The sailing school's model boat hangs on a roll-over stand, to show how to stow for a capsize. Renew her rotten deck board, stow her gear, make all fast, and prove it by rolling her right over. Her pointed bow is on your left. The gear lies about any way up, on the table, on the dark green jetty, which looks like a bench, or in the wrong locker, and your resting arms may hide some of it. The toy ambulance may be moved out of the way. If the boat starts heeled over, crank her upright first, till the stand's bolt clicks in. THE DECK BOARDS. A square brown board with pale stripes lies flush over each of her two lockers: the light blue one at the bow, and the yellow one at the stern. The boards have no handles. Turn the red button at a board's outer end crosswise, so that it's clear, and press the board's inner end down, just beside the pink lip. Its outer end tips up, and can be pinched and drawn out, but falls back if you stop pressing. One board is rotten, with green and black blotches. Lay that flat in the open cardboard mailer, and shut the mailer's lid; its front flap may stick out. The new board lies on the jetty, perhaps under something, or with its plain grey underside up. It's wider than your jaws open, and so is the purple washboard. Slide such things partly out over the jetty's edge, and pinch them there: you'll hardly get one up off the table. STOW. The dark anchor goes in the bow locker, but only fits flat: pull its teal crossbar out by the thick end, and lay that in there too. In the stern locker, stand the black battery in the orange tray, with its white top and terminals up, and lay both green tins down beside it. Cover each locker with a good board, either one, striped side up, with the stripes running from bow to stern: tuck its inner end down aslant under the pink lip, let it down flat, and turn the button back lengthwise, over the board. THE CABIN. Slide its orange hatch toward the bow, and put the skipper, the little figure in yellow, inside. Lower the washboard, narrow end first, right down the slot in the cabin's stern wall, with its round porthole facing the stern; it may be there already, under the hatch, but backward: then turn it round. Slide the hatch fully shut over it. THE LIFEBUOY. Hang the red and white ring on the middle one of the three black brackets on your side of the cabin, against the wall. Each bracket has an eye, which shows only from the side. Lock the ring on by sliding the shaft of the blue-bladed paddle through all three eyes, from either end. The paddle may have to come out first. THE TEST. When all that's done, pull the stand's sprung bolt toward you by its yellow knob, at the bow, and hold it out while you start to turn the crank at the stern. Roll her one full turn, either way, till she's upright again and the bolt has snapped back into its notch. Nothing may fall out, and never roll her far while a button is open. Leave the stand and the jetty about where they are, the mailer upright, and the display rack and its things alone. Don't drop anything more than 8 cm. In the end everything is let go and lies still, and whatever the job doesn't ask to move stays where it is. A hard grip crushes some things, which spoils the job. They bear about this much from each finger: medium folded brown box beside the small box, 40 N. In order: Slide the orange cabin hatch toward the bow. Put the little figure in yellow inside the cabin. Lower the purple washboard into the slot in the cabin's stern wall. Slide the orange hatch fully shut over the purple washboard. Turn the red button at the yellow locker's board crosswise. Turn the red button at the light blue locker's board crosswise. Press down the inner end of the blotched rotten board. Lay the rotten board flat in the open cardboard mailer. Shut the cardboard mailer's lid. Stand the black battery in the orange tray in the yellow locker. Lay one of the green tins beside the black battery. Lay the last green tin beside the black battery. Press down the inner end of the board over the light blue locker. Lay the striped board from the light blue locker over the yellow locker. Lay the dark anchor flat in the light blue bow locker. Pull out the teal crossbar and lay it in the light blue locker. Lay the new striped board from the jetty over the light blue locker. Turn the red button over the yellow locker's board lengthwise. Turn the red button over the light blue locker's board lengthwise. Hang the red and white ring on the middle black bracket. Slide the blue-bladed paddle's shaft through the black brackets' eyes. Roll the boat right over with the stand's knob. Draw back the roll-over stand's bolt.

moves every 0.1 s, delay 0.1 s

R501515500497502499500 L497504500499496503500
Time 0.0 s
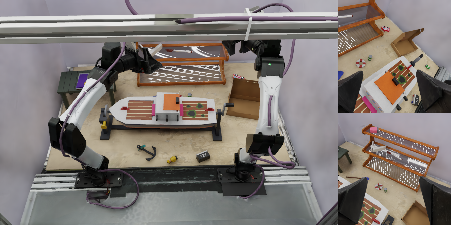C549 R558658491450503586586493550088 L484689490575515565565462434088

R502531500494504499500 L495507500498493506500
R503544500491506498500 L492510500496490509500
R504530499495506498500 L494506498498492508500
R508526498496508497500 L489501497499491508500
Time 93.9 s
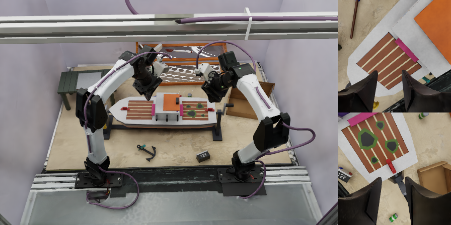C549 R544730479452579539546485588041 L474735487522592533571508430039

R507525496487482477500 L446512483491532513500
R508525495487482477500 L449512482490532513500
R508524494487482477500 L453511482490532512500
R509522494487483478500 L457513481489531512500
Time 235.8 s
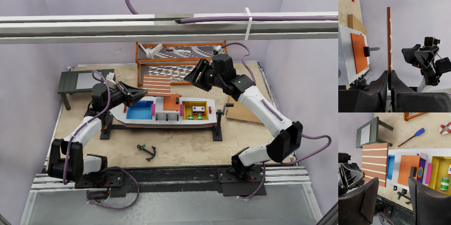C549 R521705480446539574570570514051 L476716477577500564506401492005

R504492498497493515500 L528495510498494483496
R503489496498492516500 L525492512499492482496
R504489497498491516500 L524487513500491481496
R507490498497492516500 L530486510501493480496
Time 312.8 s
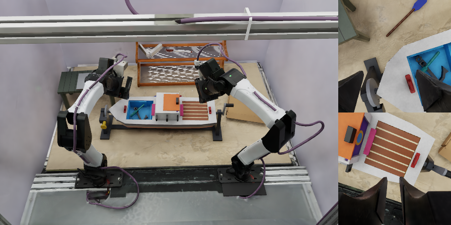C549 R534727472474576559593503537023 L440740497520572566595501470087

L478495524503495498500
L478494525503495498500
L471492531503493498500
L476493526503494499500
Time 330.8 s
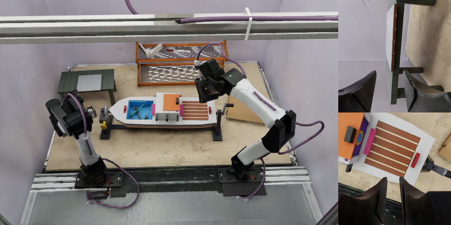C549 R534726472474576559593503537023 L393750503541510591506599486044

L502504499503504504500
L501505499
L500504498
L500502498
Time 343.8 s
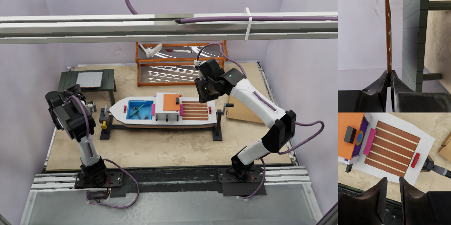C549 R533727472474576559593503537023 L395739506545508589500600491005

R464500506504504502500 L503497507489498489496
R465495510506507504500 L504494506489498488496
R464490512508508505500 L505491506489498488496
R456489512509508505500 L506487506489498487496
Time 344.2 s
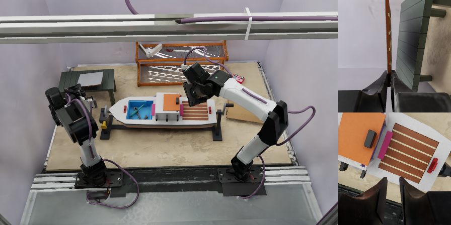C549 R522730471475577559593501538023 L397739507545513588511597480005

R464492509508506505500 L505486506492498490496
R465494510507507504500 L506487505491498490496
R465493510508508505500 L507488505490497489496
R456492510509508505500 L509486505488497487496
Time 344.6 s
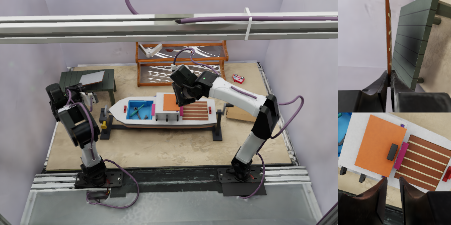C549 R511730473476573564594501535023 L399738507544517588521594472005

R464494508507506504500 L507485505492498490496
R465495509507507504500 L507485503491498490496
R465492510507508504500 L508487502490498489496
R457491510508508505500 L512485502489498487496
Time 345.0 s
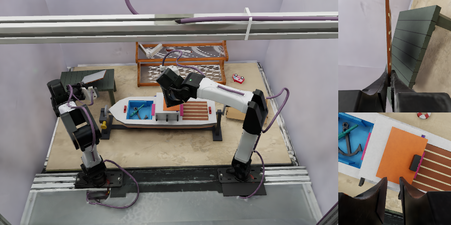C549 R499731474477570567595500532023 L401736507544521587531588464005

R466494507507506504500 L510484503492498490496
R467497506507506503500 L510484502492498489496
R467495508507507503500 L510485501490498489496
R458491509508507504500 L513483501489498487496
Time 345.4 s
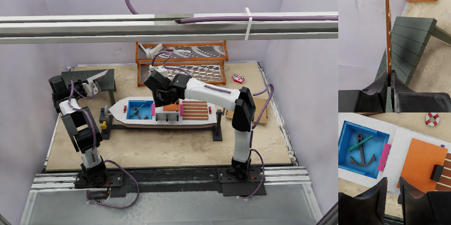C549 R488731475478566571596501529023 L404734506545524586540580456005

R468495506506505502500 L510482502492498490496
R485499503504505500500 L514481499490497488496
R501497503503504499500 L517481498487497485496
R504492503503504500500 L523478496485496482496
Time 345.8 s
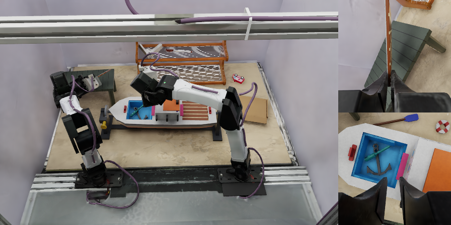C549 R477732477478563574596502527023 L408732506545529584550571449005

R504493502503503500500 L525476495483496480496
R504493502502503500500 L526478492482495479496
R503495501502502500500 L526480491481495478496
R502497500 L527482489480495478496
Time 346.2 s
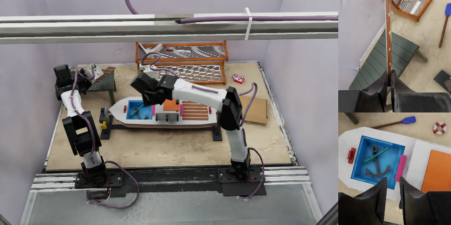C549 R478730477479562576597502525023 L415727504548533581562553442005

L528483488480495478496
L528483487480495478496
L528483487481495478496
L528484486481495478496
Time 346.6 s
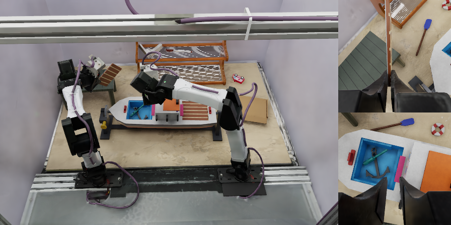C549 R478730478480561577597502524023 L423724501552539576573527437005

L528484485481495478496
L528484485481495478496
L528485485482495478496
L528486484482496478496
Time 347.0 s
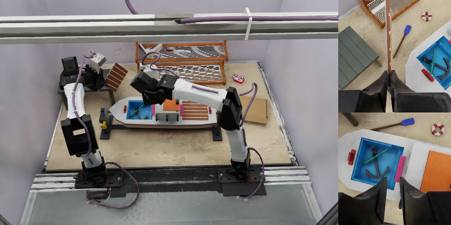C549 R478730478480561577597502524023 L430723497556543571579500438005

L527487484482496478496
L527489484483496478496
L528490484483497478496
L528492482484497477496
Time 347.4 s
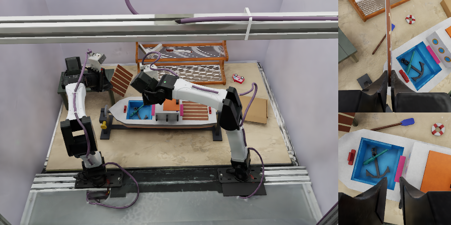C549 R478730478480561577597502524023 L436723492559545567580474446005

L528498480482498476496
L527506479481499475496
L527509480481499475496
L525512481482499476496
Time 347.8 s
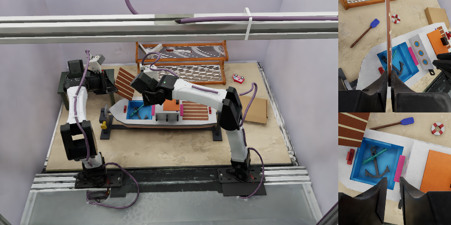C549 R478730478480561577597501524023 L442725487564544563576450458005

L524511482484499476496
L521510484486500477496
L519509487488500479496
L515506490491501482496
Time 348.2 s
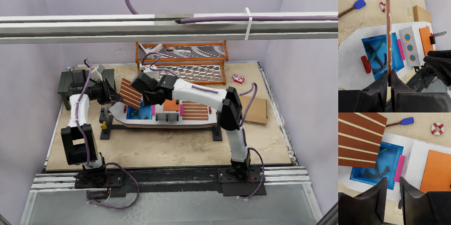C549 R478730477480561577597501524023 L447733480569543558565429475005

L512503493494501485496
L510500495496502487496
L508499496498502489496
L506499497499503490496
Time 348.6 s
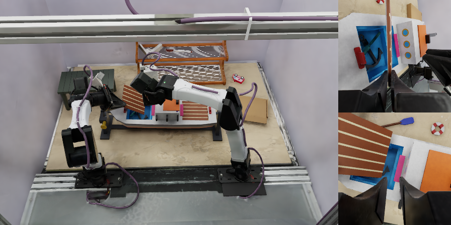C549 R478730477480561577597501524022 L450737477573540556557419485005

L505499497499503491496
L505498497500503492496
L505499497500502492496
L504498497500502493496
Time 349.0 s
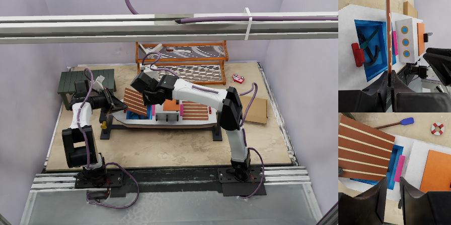C549 R478730477480561577597501524022 L451740476575538554552415488005

L503496499501502494496
L502492501503503496496
L501492501503503497496
L501493501503503497496
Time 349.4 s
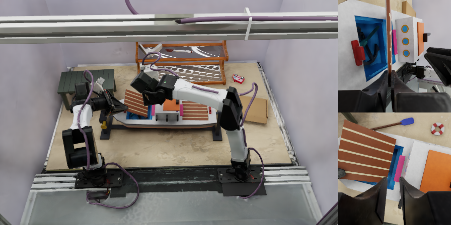C549 R478730477480561577597501524022 L452741475576537554549414490005

L501493501503503497496
L501494501503503497496
L501496501502502498496
L500498501
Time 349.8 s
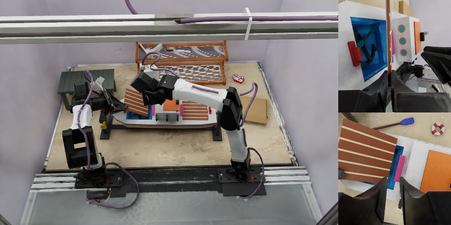C549 R478730477480561577597501524022 L452739475577535554548413488005

hold
hold
hold
hold
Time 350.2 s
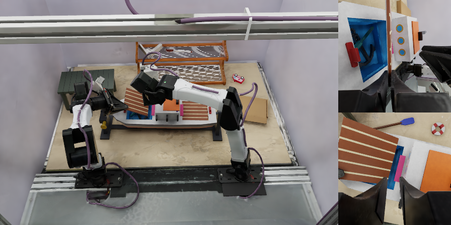C549 R478730477480561577597502524022 L452739475578533553546412486005

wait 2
L501503500
L502506500499501501496
L502506500
L502509500
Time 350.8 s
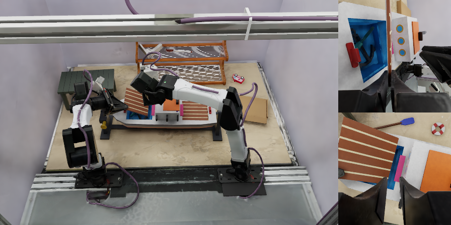C549 R478730477480561577597502524022 L452739475578533553546412487005

L502510499
L503510499500501501496
L504513498499502501496
L505514497499502501496
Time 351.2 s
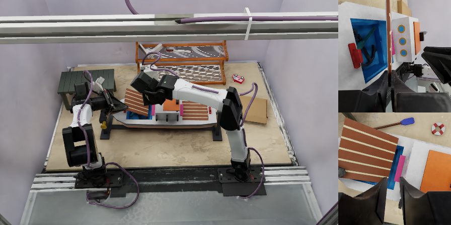C549 R478730477480561577597502524022 L452740476578533553546412487005

L505513497499503501496
L505511496
L505508497
L504506497
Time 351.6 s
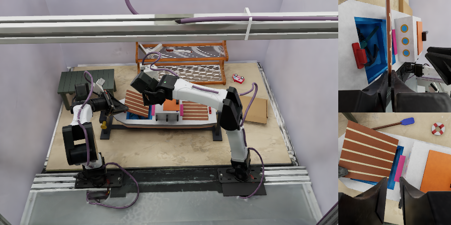C549 R478730477480561577597502524022 L452742476579534552545412488005

L504506497
L504506496
L504506497
L503504497
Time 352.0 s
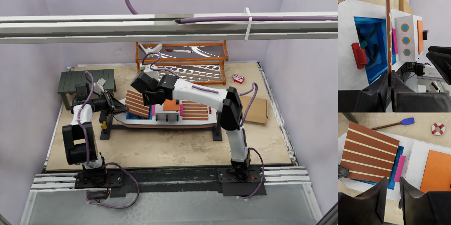C549 R478730477480561577597502524022 L452743476579534551546412487005

L501502499
hold
hold
L500500498
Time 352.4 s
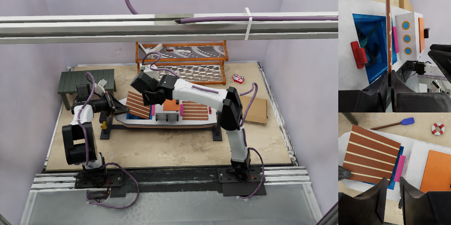C549 R478730477480561577597502524022 L453744475580534550546412486005

L500500495
L500500493
L499500490499499500496
L499501491497498500496
L499501494494497500496
L498501496492496500496
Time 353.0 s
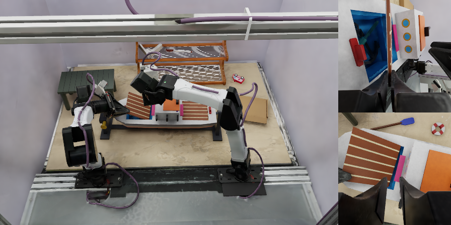C549 R478730477480561577597502524022 L454744474580534550546413485005

L498502498491495500496
L498501498490494500496
L498501499489493500496
L499501500490494500496
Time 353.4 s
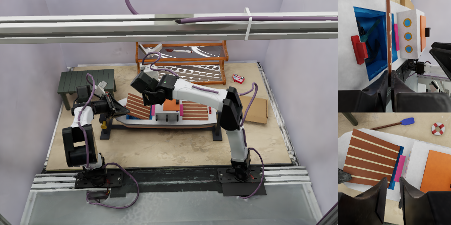C549 R478730477480561577597502524022 L453745473579535550546412490005

L499501501492495501496
L499500501494496501496
L499499501495496501496
L498499501495497501496
